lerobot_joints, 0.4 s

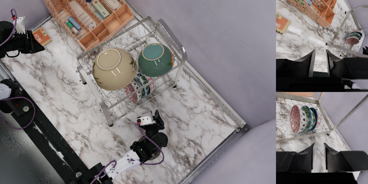R joints -9 98 55 20 -56 -45, 450 -241 166, 63 75 -22, 75 -50 43, 25. L joints 20 52 59 -50 19 -29, 250 324 241, 75 -5 -65, 42 -74 54, 35. Camera 222 -401 1592, 16 19 -97, 75 -66 0
{"right_j1.pos": -8.6, "right_j2.pos": 97.5, "right_j3.pos": 54.5, "right_j4.pos": 20.3, "right_j5.pos": -56.3, "right_j6.pos": -45.5, "right_grip.pos": 29, "left_j1.pos": 20.3, "left_j2.pos": 52.1, "left_j3.pos": 58.6, "left_j4.pos": -49.6, "left_j5.pos": 18.7, "left_j6.pos": -29.1, "left_grip.pos": 41}

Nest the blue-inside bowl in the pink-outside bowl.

{"right_j1.pos": -0.9, "right_j2.pos": 103.3, "right_j3.pos": 63.0, "right_j4.pos": 22.5, "right_j5.pos": -51.4, "right_j6.pos": -55.6, "right_grip.pos": 30, "left_j1.pos": 20.3, "left_j2.pos": 52.1, "left_j3.pos": 58.6, "left_j4.pos": -49.6, "left_j5.pos": 18.7, "left_j6.pos": -29.1, "left_grip.pos": 42}
